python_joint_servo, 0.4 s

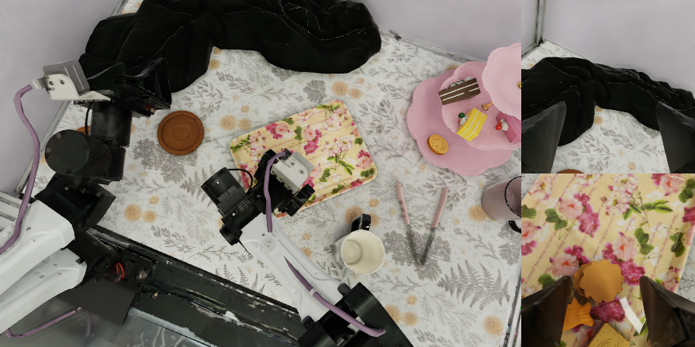R joints 61 123 81 -38 65 77, 317 -11 54, 83 -37 -42, -39 -92 2, 66. L joints -14 56 24 38 -27 -21, 351 299 258, 96 26 10, 20 -90 39, 86. Camera 153 2 765, 19 8 -98, 36 -93 0
right.servo_j([1.059, 2.144, 1.419, -0.660, 1.133, 1.345])
right.gripper.move(0.066)
left.servo_j([-0.238, 0.983, 0.421, 0.659, -0.478, -0.369])
left.gripper.move(0.086)

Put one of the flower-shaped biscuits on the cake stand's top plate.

right.servo_j([1.040, 2.178, 1.406, -0.579, 1.117, 1.315])
right.gripper.move(0.067)
